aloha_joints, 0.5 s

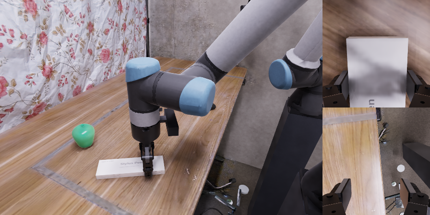R joints -234 -112 113 -91 -90 42, 302 -441 314, 0 0 -100, -99 12 0, 52. L joints -183 -72 126 -143 -90 145, 467 356 17, -1 0 -100, -52 85 0, 57. Camera 253 705 436, 38 -78 -49, -90 -44 0
[-3.193, -1.263, 2.198, -2.498, -1.571, 2.538, 0.67, -4.085, -1.955, 1.974, -1.589, -1.574, 0.738, 0.61]

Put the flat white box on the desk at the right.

[-3.237, -1.369, 2.160, -2.359, -1.569, 2.520, 0.16, -4.085, -1.955, 1.974, -1.589, -1.574, 0.738, 0.61]
